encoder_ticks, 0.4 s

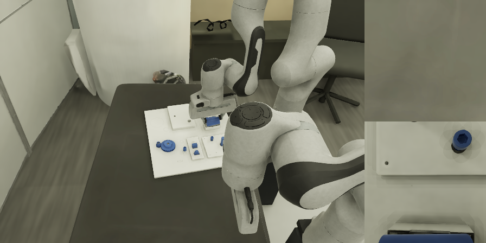R joints -63 13 43 -165 -49 165 -26, 297 -289 61, -9 -1 -100, 98 15 -9, 57. L joints -1 -37 -1 -160 1 119 44, 318 245 304, -6 3 -100, -1 -100 -3, 77. Camera 469 584 919, -3 -71 -71, -100 4 0
1329,2195,2536,167,1493,3928,1751,57,2039,1625,2039,232,2058,3401,2549,77

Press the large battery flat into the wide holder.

1339,2202,2509,171,1450,3940,1780,47,2039,1625,2039,232,2058,3401,2549,77
